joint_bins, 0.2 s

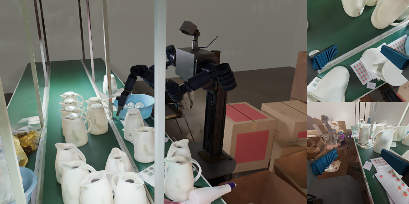R joints 152 -63 -41 118 -71 -35 -59, 190 16 201, 17 96 -21, 98 -18 -1, 92. L joints -151 -105 143 -59 -33 86 -26, 591 97 253, 30 -22 -93, -49 -87 5, 92. Camera 950 1741 926, -32 -88 -34, -94 34 0

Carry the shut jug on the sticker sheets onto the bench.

128 128 128 128 128 128 128 255 127 128 130 128 128 127 127 255
